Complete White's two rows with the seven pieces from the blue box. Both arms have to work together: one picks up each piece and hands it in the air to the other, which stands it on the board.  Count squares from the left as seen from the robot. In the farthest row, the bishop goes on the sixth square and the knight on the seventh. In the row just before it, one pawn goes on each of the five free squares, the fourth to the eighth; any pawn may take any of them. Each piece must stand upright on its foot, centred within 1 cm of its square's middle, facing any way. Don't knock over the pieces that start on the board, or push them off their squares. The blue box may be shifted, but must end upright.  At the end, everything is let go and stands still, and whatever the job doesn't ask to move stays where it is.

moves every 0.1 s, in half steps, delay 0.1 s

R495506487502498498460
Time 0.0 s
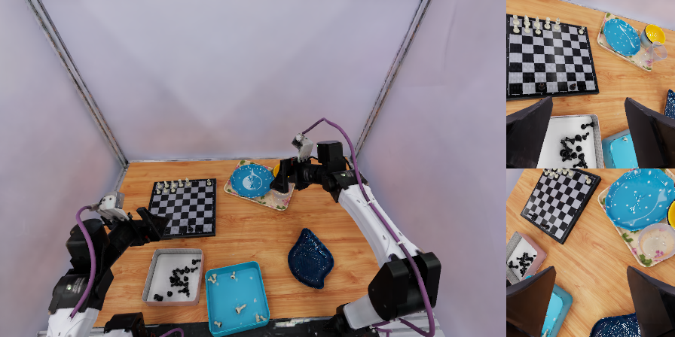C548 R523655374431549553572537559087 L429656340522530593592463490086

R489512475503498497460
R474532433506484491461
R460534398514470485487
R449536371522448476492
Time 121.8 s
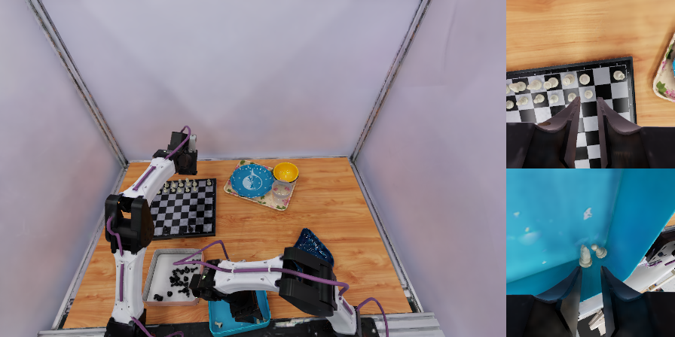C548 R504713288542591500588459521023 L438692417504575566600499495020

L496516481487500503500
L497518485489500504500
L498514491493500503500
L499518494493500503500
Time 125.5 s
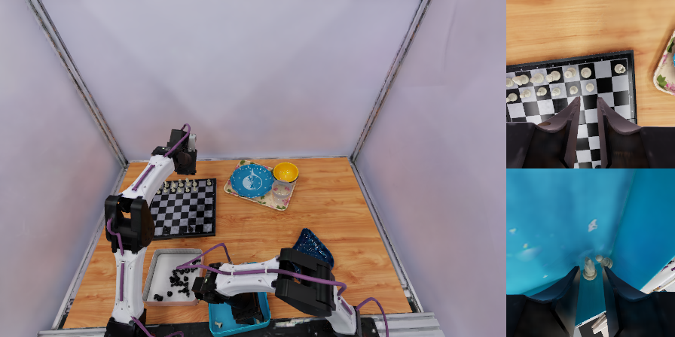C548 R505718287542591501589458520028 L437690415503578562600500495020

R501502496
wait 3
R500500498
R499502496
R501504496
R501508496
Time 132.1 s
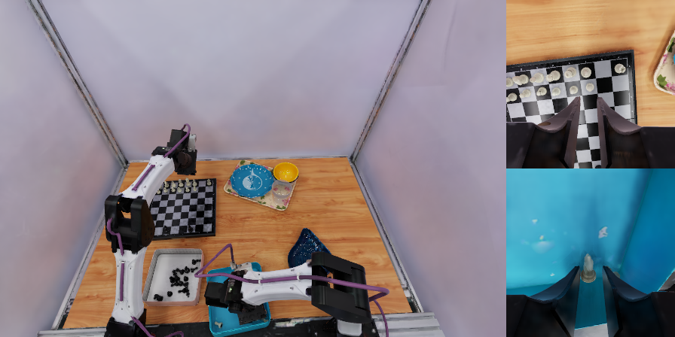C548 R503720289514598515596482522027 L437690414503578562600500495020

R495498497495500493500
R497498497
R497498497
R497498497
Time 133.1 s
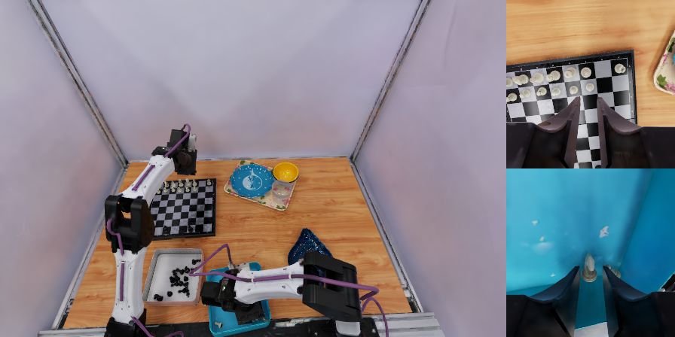C548 R503720289520597513595477523027 L437690414503578562600500495020

R497498497
hold
hold
hold
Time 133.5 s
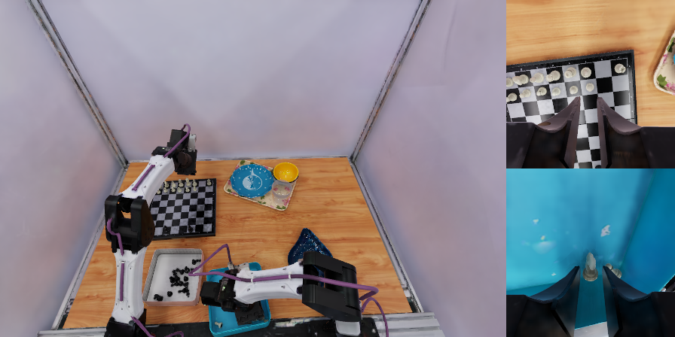C548 R503720288520597512595478523027 L437690414503578562600500495020

R500498500502500502484
R500498502502500502484
R500498502502500502488
R500498502502500502495
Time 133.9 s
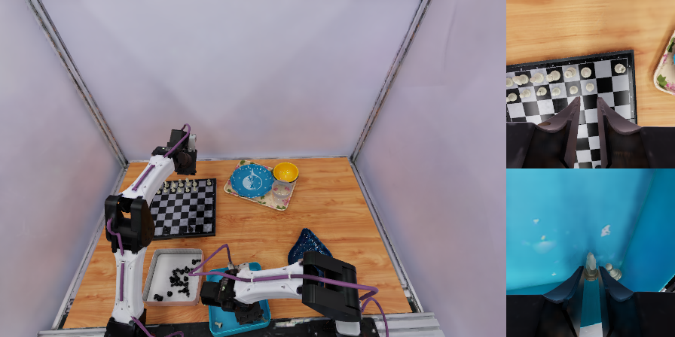C548 R503720288520597512595478523017 L437690414503578562600500495020

R500498500502500502495
R500498502502500502495
R508488500500500498505 L503498495502500498500
R516476500499500494500 L504494491504498499500
R503444505501498496500 L521484462505500497510
R489412512502496498500 L535460438509502496510
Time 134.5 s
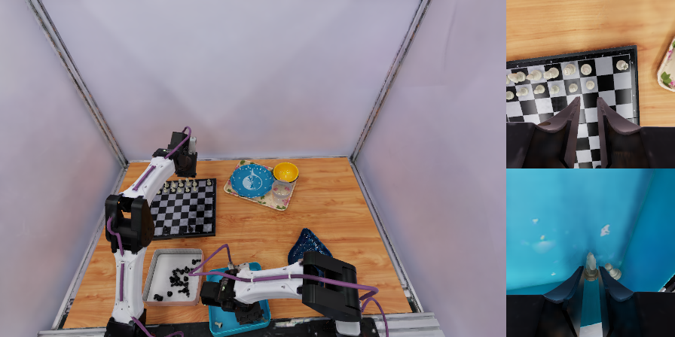C548 R503719288521597512595477523017 L437694412502580560600501495021

R450382532511482525500 L561434403513518489508
R429368549520472546500 L582418383517532481500
R438386556532456567500 L592420365515558469500
R443408559541448581500 L593430355514580458500
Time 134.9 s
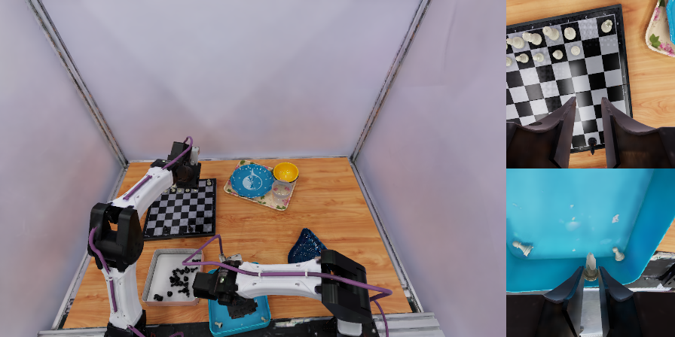C548 R495704291506598517595490529017 L444690395510580559599498487030

R453436555547442589500 L587444354511600451500
R453454551547442589500 L587454352508612446500
R441458550549442591500 L576456357509616445500
R434454548548444593500 L568460356507618442500
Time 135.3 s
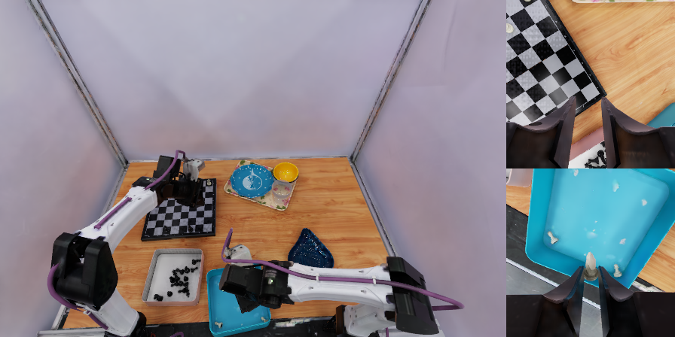C548 R494695296462588528583519553017 L455683372549573548583479448030

R431448542546442593500 L566462347505618442500
R430438537544442592500 L566460339503618441500
R432434536543446588500 L562458338501610443500
R439434533542448584500 L559454343498602444500
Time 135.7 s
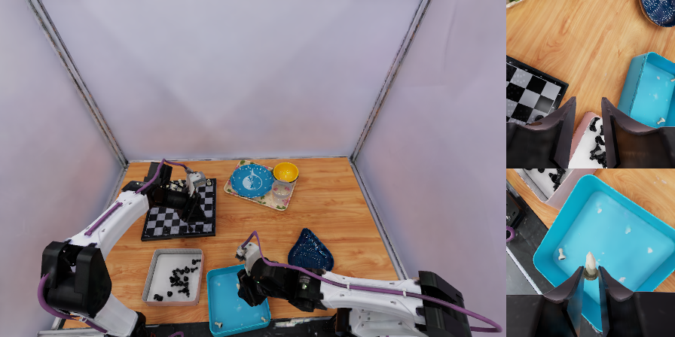C548 R491695302428563529559534573017 L462679353580558515539468414030

R450442532537456570500 L563452361498588446500
R456448531533462561500 L567450370498578448500
R461456526525472545500 L578464364493560457500
R466464523520480531500 L582474367494546464500
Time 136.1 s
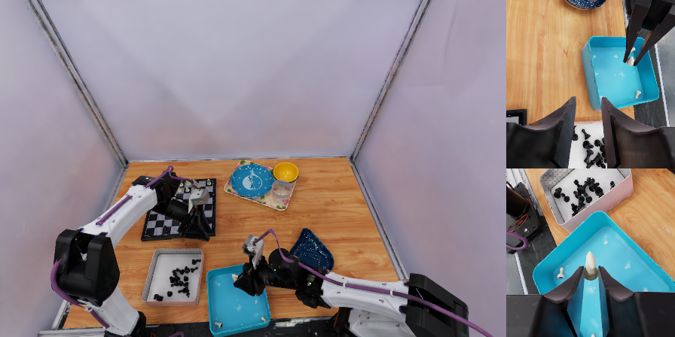C548 R487694309411539523539539584017 L470677335588543478493466406030

R475462511515486522500 L568492392490526473500
R480466506512488517500 L552502417490512481500
R485470503511492515500 L534498459491502486500
R487472505509494512500 L524494477489498487500
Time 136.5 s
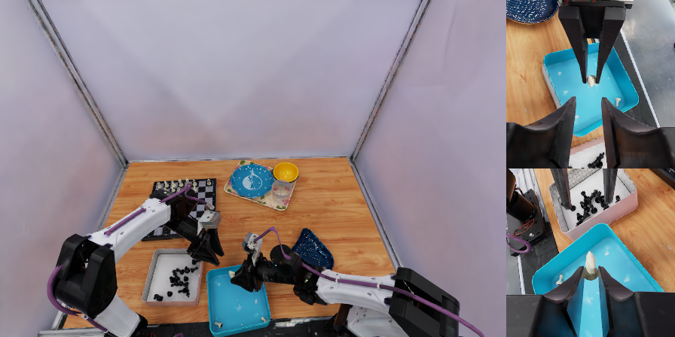C548 R485693310408533520532538586017 L478679318585536462474467410030

R488476506509494512500 L517488488488498489500
R488478506510494510500 L513484487486500491500
R490480506508496510500 L512480484488500491500
R493486503506498508500 L510478484488500491500
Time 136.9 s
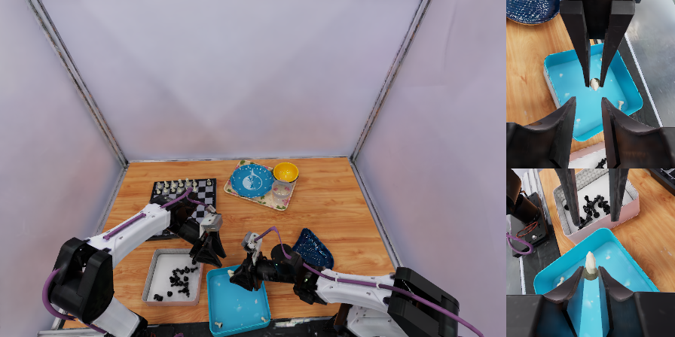C548 R485691310407530519530538588017 L480681318586536464475468409030

R495488503503498505500 L507478485488500491500
R498494502 L506480483486500491500
L506482485488500491500
L503486486489500495500
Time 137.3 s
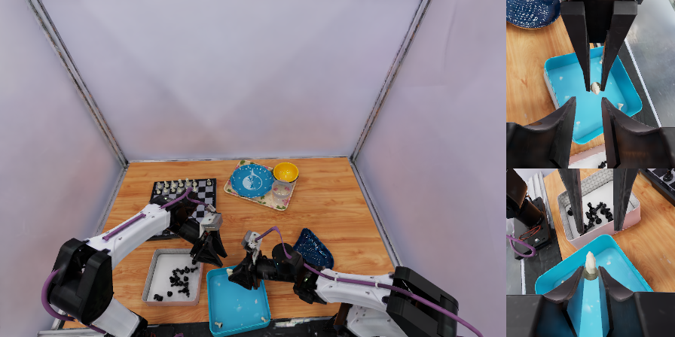C548 R484689311405527518527536589017 L481680318587534464474468409030

L501492488490500498500
L500496492
L499498496
hold
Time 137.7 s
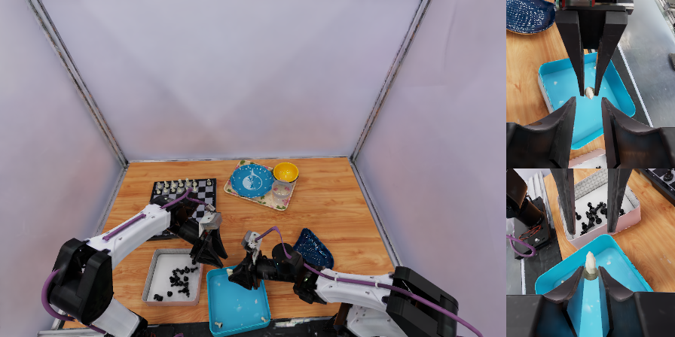C548 R484689311405527518527536589017 L481678316588529462473464411030

hold
hold
hold
L512510503504500499500
L524516503506498499500
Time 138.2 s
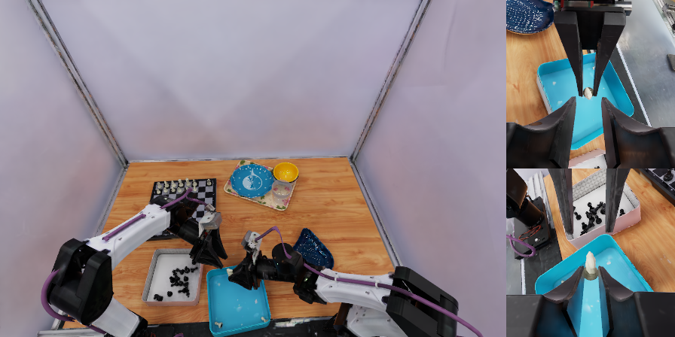C548 R484689311405527518527536589017 L481678316588529462474463411030

L524516503506498499500
L523514507509498498500
L518514510509496498500
L512516509506498499500
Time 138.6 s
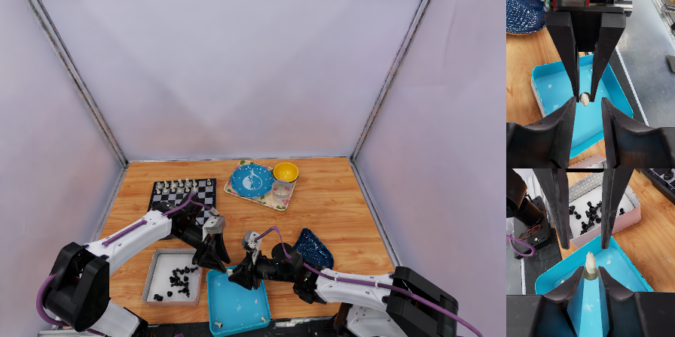C548 R484690311405527518527536589017 L484680313588529461473462411030

L513516505506498499500
L513514507508498500500
L511514507506498499500
L509512506506500499500
